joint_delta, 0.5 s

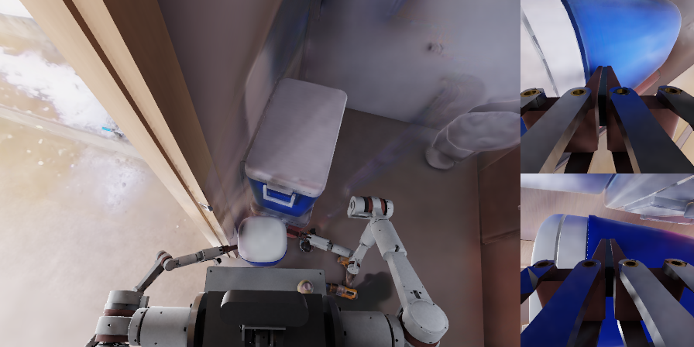R joints -27 90 -84 -86 -67 85 -122, 388 -114 435, 37 92 -15, 8 -19 -98, 0. L joints 94 60 -59 -109 126 -45 -38, 305 148 443, 35 -71 -61, -10 62 -78, 0. Camera 41 -2 1716, 46 3 -89, 2 -100 -2

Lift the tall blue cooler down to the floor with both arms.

R487504500519499495502500 L495506508511509499504500
